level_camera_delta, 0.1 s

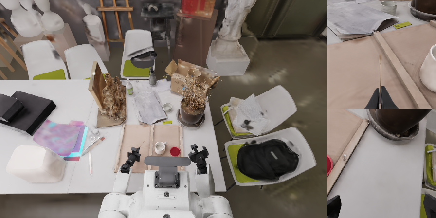R 261 1318 537, -1 60 80, 89 -37 29, 89. L -188 1426 590, 36 32 88, 92 1 -38, 3. Camera 1552, 1 82 57, 100 -1 0

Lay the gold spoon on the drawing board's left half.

R502499501 L483515505505500497498
